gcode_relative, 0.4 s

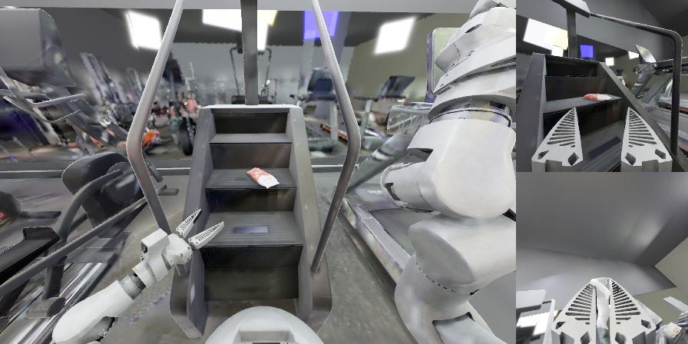R 340 -349 1434, 47 -49 74, -41 -86 -31, 28. L 432 210 856, 85 -52 -1, -52 -85 0, 109. Base. Head 0 30. Camera 43 25 1288, 87 0 -50, 0 -100 0

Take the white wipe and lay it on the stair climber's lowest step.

T1 G91 G1 X0.0 Y0.0 Z0.0 A0.0 B0.0 C0.0 S0.0
T2 G91 G1 X0.0 Y0.0 Z0.0 A0.0 B0.0 C0.0 S110.2
M100 (base) -9.0 -15.7 2.4
